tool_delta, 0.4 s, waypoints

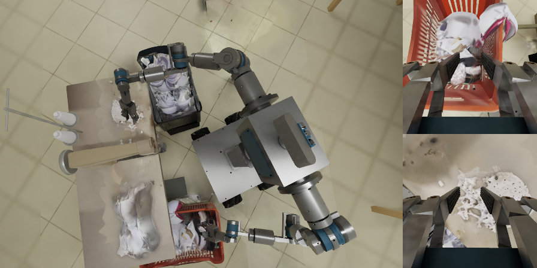R -447 1344 304, -18 95 -26, -85 -2 52, 46. L -9 1499 -393, -47 88 -8, -16 1 99, 46. Base. Camera 1394, 0 99 16, 100 0 0

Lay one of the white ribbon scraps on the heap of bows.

R515440504517499451502 L500500500500500500502 B500500500
